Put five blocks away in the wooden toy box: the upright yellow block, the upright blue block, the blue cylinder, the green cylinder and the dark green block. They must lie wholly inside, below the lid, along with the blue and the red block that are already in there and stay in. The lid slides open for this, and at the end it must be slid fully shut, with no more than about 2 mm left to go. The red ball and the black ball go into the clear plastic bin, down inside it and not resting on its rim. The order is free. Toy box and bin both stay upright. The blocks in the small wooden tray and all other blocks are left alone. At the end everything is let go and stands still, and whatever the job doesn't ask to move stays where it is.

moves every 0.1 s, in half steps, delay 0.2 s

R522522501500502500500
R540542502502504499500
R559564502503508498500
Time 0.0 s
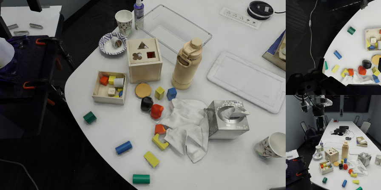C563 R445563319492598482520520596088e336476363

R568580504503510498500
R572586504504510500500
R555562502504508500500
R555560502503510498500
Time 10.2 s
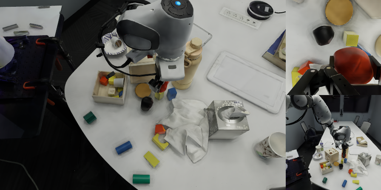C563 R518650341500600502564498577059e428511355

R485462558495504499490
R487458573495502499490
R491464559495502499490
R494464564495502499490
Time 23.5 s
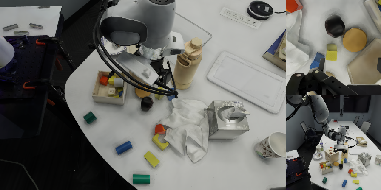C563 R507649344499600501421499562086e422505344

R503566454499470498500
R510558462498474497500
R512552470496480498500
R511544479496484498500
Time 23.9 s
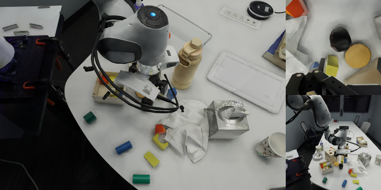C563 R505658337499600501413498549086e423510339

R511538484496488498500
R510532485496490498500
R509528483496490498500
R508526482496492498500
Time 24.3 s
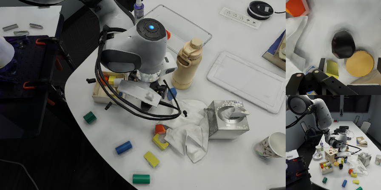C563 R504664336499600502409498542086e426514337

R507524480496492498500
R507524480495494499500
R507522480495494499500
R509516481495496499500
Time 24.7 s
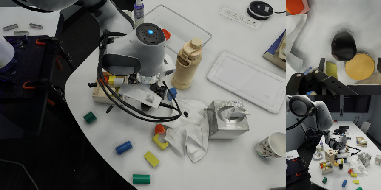C563 R504667336499600502408499538086e427516336

R509512481
R509508481
R508506479
R508506479
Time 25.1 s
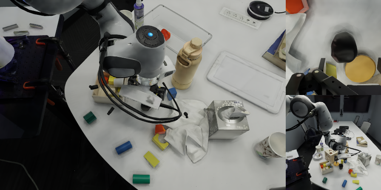C563 R504669336499600502407498537086e427518336

R507506480
R506506483
R504506491
R502504496
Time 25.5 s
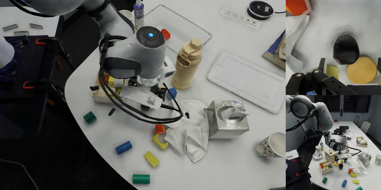C563 R505669334500600501407499536086e427518336

hold
hold
hold
hold
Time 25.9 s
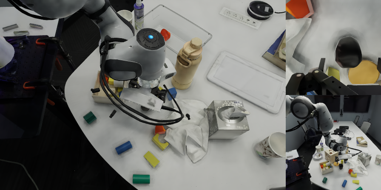C563 R505670333500600500407500536086e428519335

hold
R503516501
R504532500
R504548500
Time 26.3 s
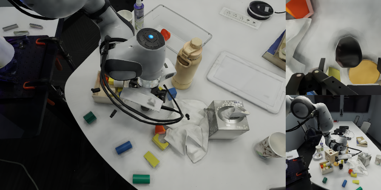C563 R505670333500600500407500537086e428519336

R504558500
R503554498
R505548497
R505536497
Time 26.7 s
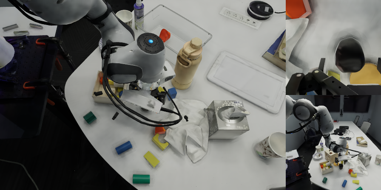C563 R505675334500600500407500537086e430523336

R508528498
R503520498
R502516499
R497510499
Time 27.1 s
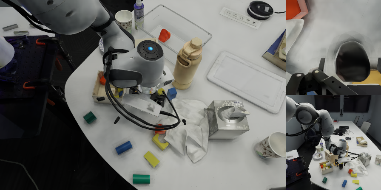C563 R505681334500600500407500537086e431527335

R493506500
R493504500
R496502500
R494502501500500500460
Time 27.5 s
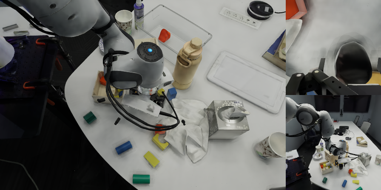C563 R505683334500600500407500537086e432529335

R494500501500500500460
R494500501500500500460
R494500501500500500460
R494500501501500502460
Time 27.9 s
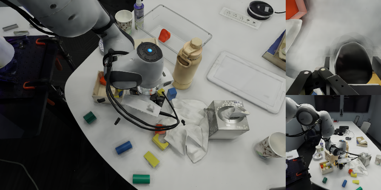C563 R505683334500600500407500537067e432529335

R494500501501500502460
R494500501501500502460
R494500501501500502460
R494500501
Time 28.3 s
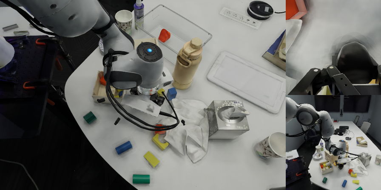C563 R505683334500600500407500537052e432529336

R494500501
R494500501
R494500501
R488476503500498500490
R480452505
R480412509499492498490
R490374511499488494490
R495344526498482489490
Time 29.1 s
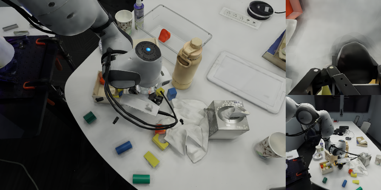C563 R503682334499600500407499536052e431526336

R492330542498478489490
R494336564497474490490
R494346580497472490490
R497376585497472490490
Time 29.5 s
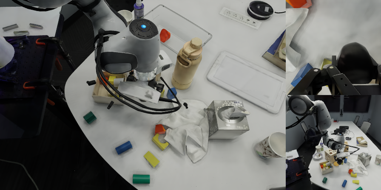C563 R503664339504600499405504530052e425513338

R496402584496474493490
R500422579494476494490
R502446555495482496490
R510454557497482495490
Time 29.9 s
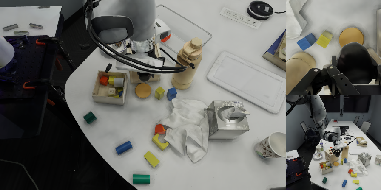C563 R504647352509600499402509519052e418501344

R519458563496482493490
R526458575497480490490
R524462560498484492490
R531466568497486490490
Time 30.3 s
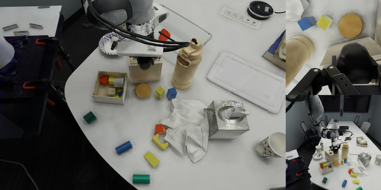C563 R504643362511599499401511510052e416498348

R539470570498486489490
R548470581497484488490
R547474563498488489490
R557478566500488488490
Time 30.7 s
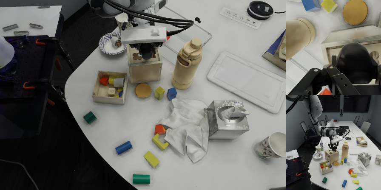C563 R505641373514599500401514502052e416497352

R566484568500486488490
R575490576500484488490
R567496563501488490490
R574502566501488490490
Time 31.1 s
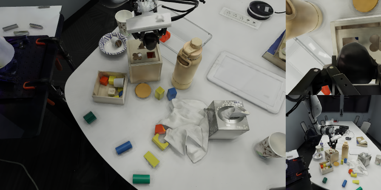C563 R509638383517598500402517494052e417497356

R581504566501488490490
R591506572503486489490
R578504558501490490490
R583508558501488490490
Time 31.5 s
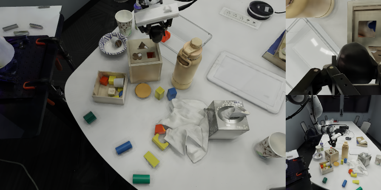C563 R516638393521598502403521487052e421501359

R589508557501488490490
R599510562501486490490
R586508547500488493490
R590510547499486494490
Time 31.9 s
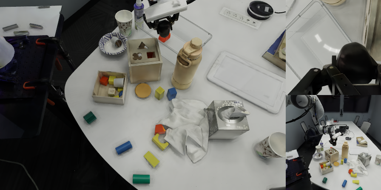C563 R524640401524597504405525483052e425506361

R591510544499486494490
R593508543499486494490
R587508541500488496490
R568506529499490498490
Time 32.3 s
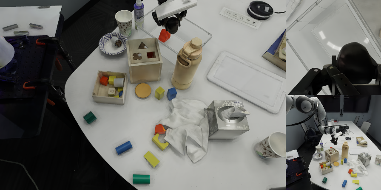C563 R533641408527596506407528478052e430513364

R562504522499492498490
R557502518499494498490
R554500517499494498490
R550498517499494498490
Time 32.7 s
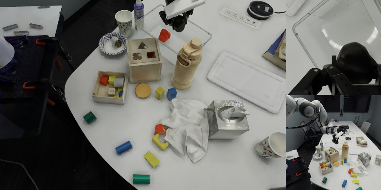C563 R540643412529596508408530475052e433520365

R547498516499494498490
R544498516
R541498515
R540498513
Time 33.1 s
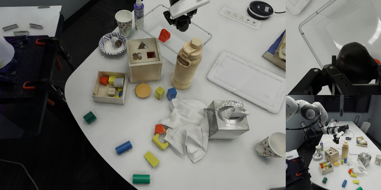C563 R544644413530595508409531473052e435523366

R535498512
R529496511
R524494509
R520494507
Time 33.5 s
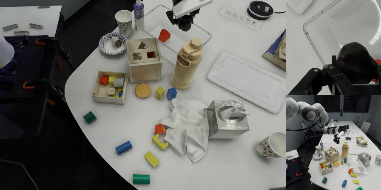C563 R547644414530595508409531473052e436526367

R519492505
R517492506
R512496505
R506498503
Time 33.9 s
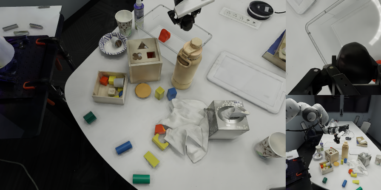C563 R549644415530595508409531472052e436527367

hold
hold
hold
hold
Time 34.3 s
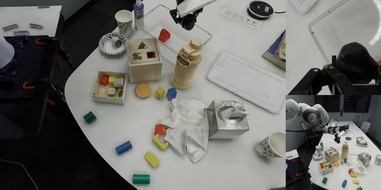C563 R550644415530595508409531472052e437529367

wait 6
R503524501
R508550502
R508578502
R512598500
R516594500
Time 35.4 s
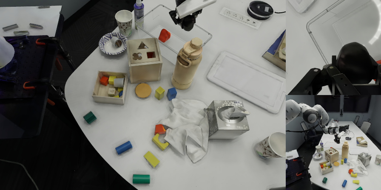C563 R550646416529595508409530472052e437531367

R521594499499498494490
R524594502499498491490
R526584501501498490490
R524580502501498490490
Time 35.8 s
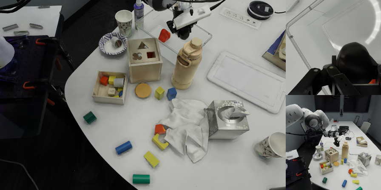C563 R548660416526596508408527472052e439539369

R526570501501498490490
R525560499499498491490
R526544501499498491490
R523536500498498489490
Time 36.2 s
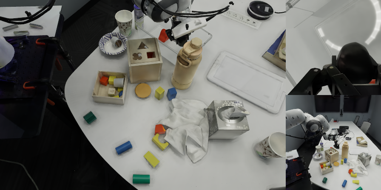C563 R548671416525596508408527472052e441549370

R523530500498498489490
R521528499499498491490
R519526500499498491490
R518526499499498491490
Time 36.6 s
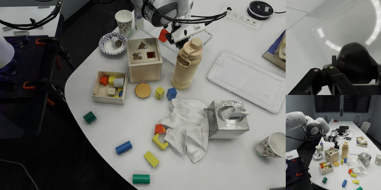C563 R549677416526596508408527472052e441554371

R512520497499498491490
R504514495499498491490
R507508496499498491490
R507506496499498491490
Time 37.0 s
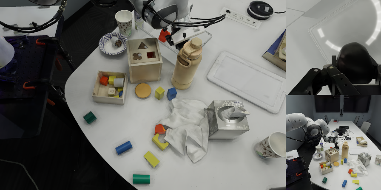C563 R549679416526596508408527472052e441557372

R505504497500498493520
R505504497500498493520
R505506497500498493520
R505506497500498493513
